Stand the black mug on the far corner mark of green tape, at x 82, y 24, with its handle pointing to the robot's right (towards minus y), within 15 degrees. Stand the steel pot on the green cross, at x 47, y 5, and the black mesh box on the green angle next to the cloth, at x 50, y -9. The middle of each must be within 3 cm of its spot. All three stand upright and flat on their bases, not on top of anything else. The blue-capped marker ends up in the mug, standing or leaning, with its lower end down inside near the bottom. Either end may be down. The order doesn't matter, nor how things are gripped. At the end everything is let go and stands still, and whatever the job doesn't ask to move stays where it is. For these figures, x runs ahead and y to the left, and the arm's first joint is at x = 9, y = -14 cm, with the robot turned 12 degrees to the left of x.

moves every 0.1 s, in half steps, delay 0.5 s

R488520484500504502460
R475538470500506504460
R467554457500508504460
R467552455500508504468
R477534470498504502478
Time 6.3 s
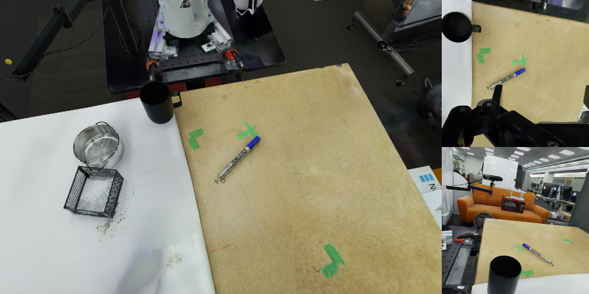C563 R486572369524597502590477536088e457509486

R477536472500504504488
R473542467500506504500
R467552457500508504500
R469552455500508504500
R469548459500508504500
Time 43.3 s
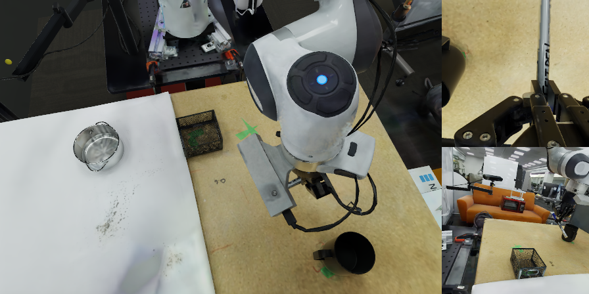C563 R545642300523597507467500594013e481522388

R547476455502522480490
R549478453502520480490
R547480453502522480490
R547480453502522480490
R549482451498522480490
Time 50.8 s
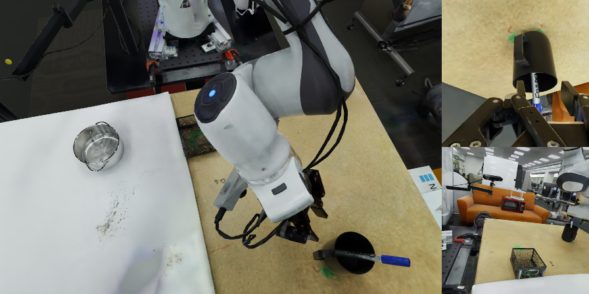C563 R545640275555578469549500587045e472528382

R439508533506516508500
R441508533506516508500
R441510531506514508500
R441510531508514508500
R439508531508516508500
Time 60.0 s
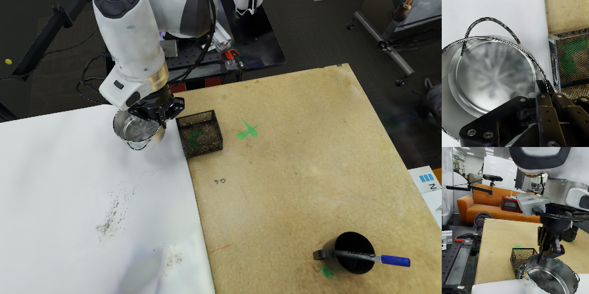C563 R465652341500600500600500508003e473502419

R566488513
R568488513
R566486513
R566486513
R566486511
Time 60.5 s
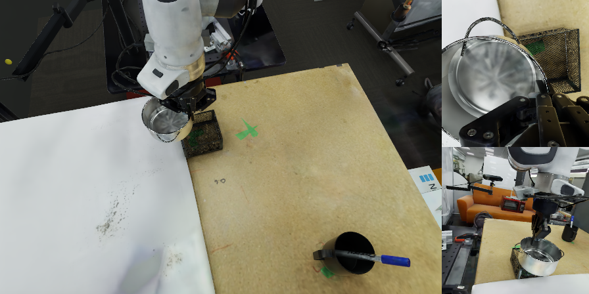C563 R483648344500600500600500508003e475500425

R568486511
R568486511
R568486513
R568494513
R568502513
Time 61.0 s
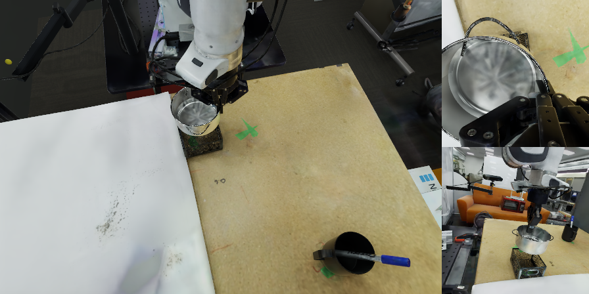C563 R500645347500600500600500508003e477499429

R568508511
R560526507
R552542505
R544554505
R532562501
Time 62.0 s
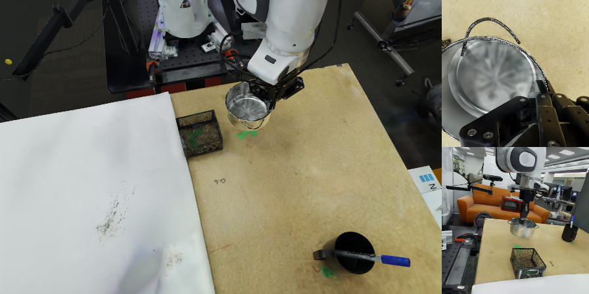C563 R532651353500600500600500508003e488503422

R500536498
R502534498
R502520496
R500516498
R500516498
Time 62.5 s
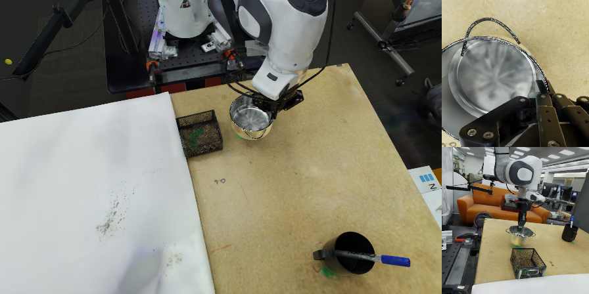C563 R534663353500600500600500508003e493508412

R500516498
R502514498
R500514498
R500512498500500500540
R500508498500500500540
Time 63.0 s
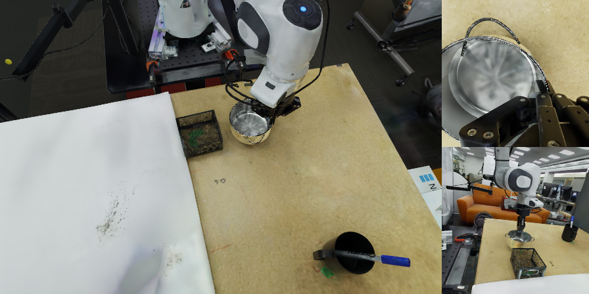C563 R534669353500600500600500508003e496511408

R500504498500498500540
R500502500500498500530
R500502500500500500520
R500502500500500500511
hold
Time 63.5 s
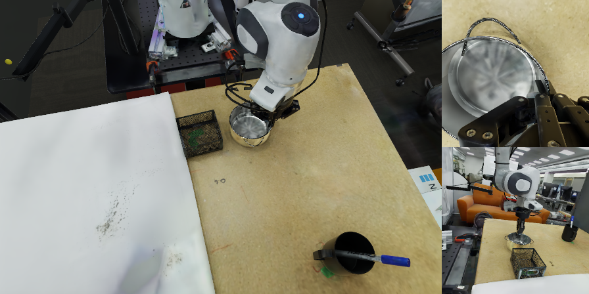C563 R534672353500600500600500508010e498513405

hold
hold
hold
hold
R500482500
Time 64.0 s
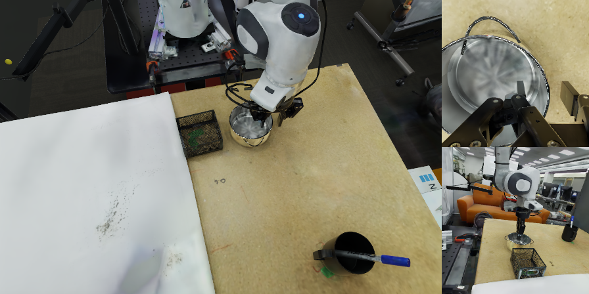C563 R534672353500600500600500508045e497513406

R500462500
R498424502500500502540
R498402506500500502540
R498388506502500500540
R498390506502502500532
R498436504502500500523
R498482504502500500513
R498514504
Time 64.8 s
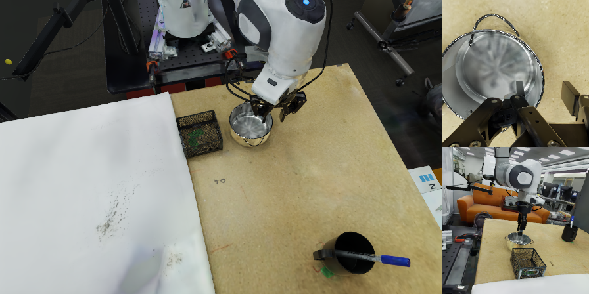C563 R534662352500600499600500509051e494509412

R500506498
R500494500
R500496502
hold
hold
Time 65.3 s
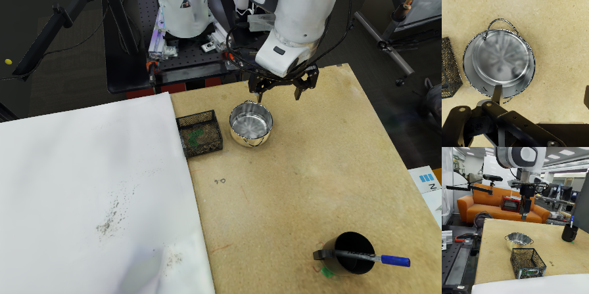C563 R534646353500600500600500509089e486501425

hold
hold
hold
hold
hold
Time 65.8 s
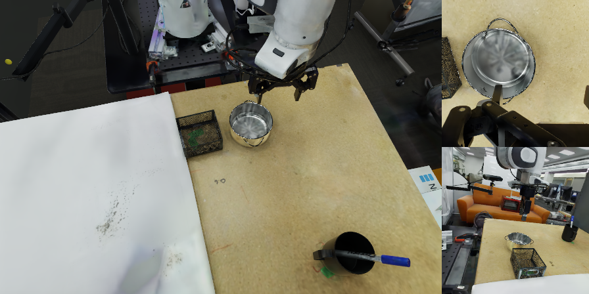C563 R534646353500600500600500508089e486501425

hold
hold
hold
hold
hold
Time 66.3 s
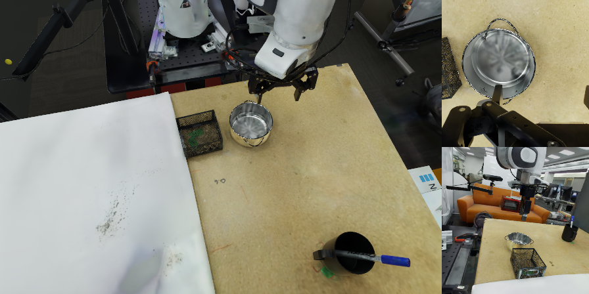C563 R534646353500600500600500508089e486501425

hold
hold
hold
hold
hold
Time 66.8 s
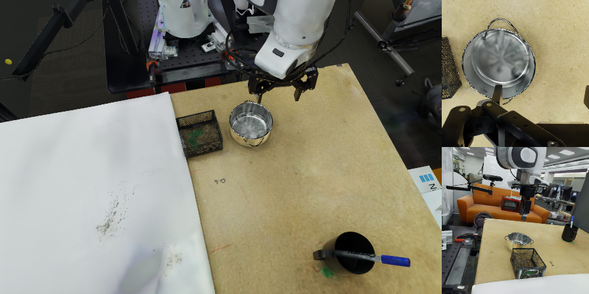C563 R534646353500600500600500508089e486501425

done
